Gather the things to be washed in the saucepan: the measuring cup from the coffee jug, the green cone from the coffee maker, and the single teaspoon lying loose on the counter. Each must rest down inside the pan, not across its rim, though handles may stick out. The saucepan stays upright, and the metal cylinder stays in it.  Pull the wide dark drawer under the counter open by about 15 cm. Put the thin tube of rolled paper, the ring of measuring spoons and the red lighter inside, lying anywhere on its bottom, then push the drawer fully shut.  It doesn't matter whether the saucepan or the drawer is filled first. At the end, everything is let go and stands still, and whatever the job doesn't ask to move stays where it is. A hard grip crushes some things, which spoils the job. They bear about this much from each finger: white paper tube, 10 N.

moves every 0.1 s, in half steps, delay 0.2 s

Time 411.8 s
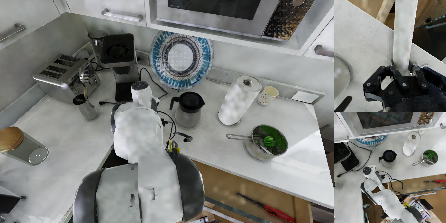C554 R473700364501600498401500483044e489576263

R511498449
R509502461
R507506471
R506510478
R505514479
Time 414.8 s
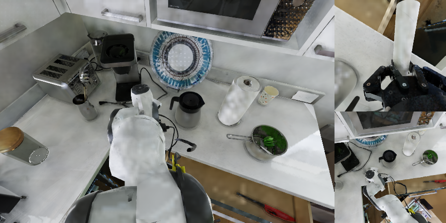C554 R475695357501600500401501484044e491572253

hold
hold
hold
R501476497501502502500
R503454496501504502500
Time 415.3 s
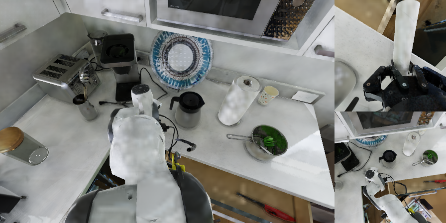C554 R475695357500600500401500484044e491572253

R525448466501532502500
R548448433500558500500
R569462405502580499500
R579478386502592499500
R584488377502596499500
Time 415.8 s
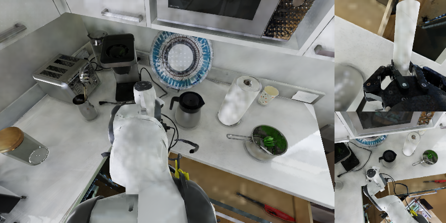C554 R478690355499600500400499499044e492571249

R582492378502598499500
R583492384502600499500
R584494391504600498500
R587498396504600498500
R587502400504600498500
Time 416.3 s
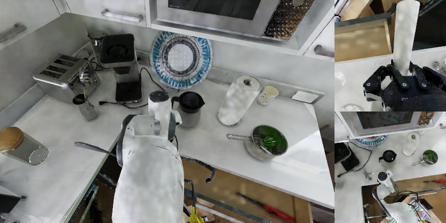C554 R494688339499600499416500555044e494568233

R588506402504600498500
R588510407504600498500
R587512409504600498500
R586512410503600496500
R585520413503600496500
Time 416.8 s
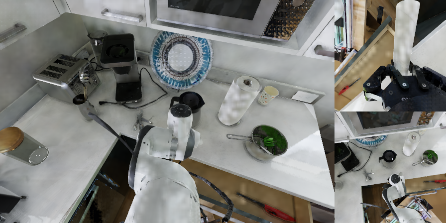C554 R510688325499600499458500591044e494568221

R583526414503600496500
R566556428503582496500
R549582444504564495500
R524604464504538495500
R509616479503522496500
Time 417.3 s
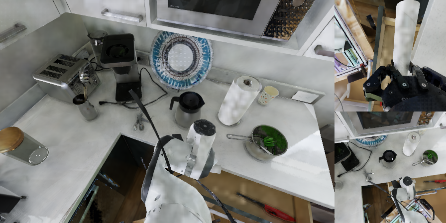C554 R528692310499600499521501598044e491568215

R501620488501512497500
R501622493499508498500
R500618496499508498500
R498616496500506500500
R498606496500506500500
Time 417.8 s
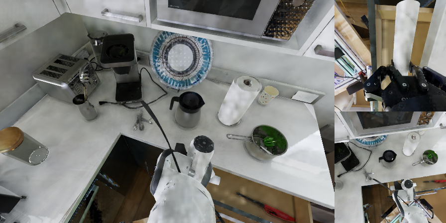C554 R530711307500600501531500595044e495568227

R496598497
R496590497
R496584500
R496580502
R500576504
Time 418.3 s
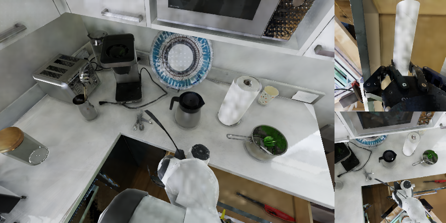C554 R530728306500600500534500594044e502570246

R498568505
R498560505
R498542505
R499524503
R501512502504500498511
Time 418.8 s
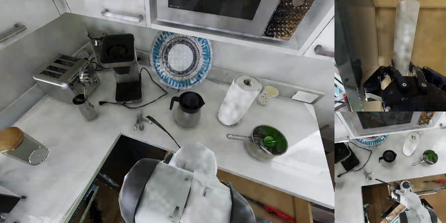C554 R530739306499600499534501594044e507575259

R503504501504500498511
R503502501504500498508
R500500500
hold
R498502496
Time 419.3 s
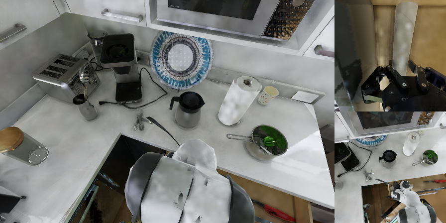C554 R530742307500600500534500594055e508577262

R497502495
R498502492
R499500494
R500498496
hold
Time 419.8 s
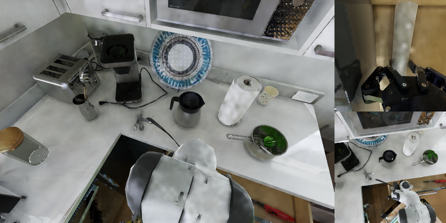C554 R530742307500600500534500594055e508577263

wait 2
R500480500
R500462500
R499442498
R497426495
R493410492
R491398491
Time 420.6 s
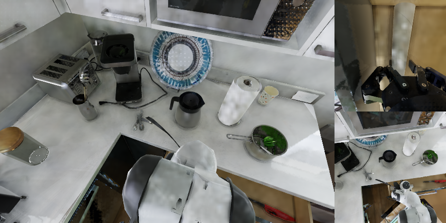C554 R531739307500600502534498594055e507575259

R493380495
R494368497
R495344498
R494326494
R474332514498484496505
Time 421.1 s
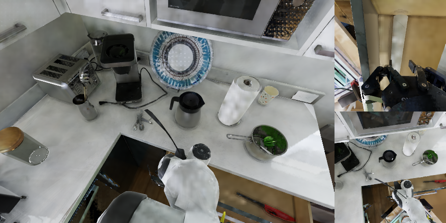C554 R530725307499600501533499594055e501569243

R453346535498466496505
R420388566498442496500
R397426590495426496500
R385456603494416497500
R384472613492412498500
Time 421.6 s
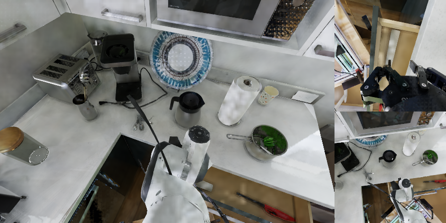C554 R522696315499600504514496599060e492568218

R385478619490412499500
R387480623490412499500
R384482627488412499500
R384482629488410499500
R382480630490410499500
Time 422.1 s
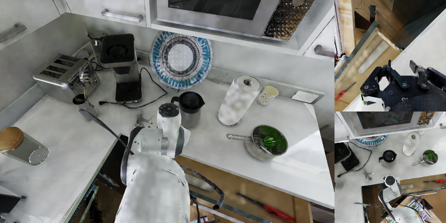C554 R501690332500600505464495593060e493567225

R383480632490410499500
R383480632491412496500
R383478632491412496500
R392480627491416496500
R401482624492418493500
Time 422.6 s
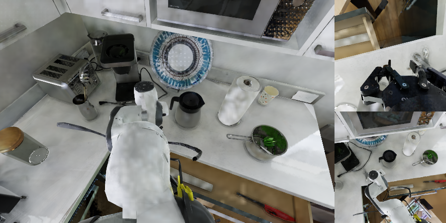C554 R476685356498600504415496552060e492570246

R425486605493434492500
R445490587495448491500
R472494558495468491500
R495496537495482491500
R507496521495492491500
